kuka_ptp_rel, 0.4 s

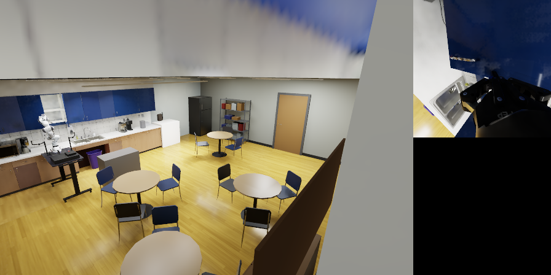R joints -20 -50 15 -127 8 136 91, 457 2 774, 83 -17 -52, 52 -9 85, 0. Camera -5856 957 1906, 64 -71 -30, -74 -67 0

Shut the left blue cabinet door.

PTP_REL {A1 1.93, A2 9.07, A3 -2.03, A4 4.74, A5 1.30, A6 4.21, A7 -5.13}
GRIP(0.3)
